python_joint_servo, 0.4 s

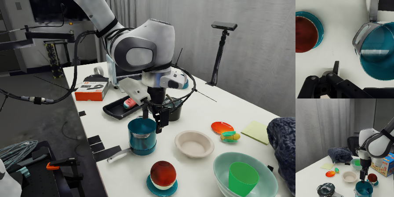R joints 16 10 -15 -138 8 145 -8, 482 17 132, -6 3 -100, -5 100 4, 88. Camera 237 -435 519, 40 78 -47, 89 -45 0
arm.servo_j([0.286, 0.171, -0.256, -2.409, 0.140, 2.534, -0.132])
arm.gripper.move(0.088)

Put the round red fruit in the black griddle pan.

arm.servo_j([0.157, 0.151, -0.368, -2.483, 0.112, 2.639, -0.214])
